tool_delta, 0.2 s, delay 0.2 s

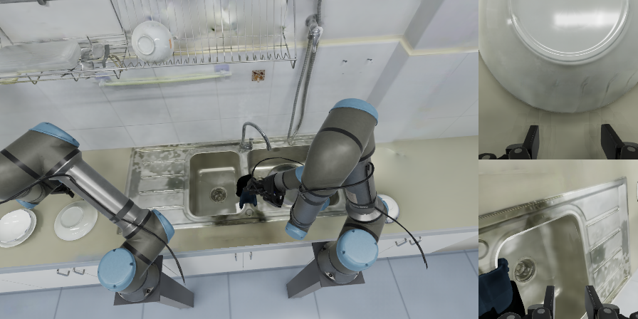R 31 1051 495, -69 71 13, -70 -70 12, 31. L -832 1235 564, 2 98 -17, -100 0 -8, 61. Camera 1266, -1 85 53, 100 1 0

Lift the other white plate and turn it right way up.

R500500500500500500499 L522499522500500501501
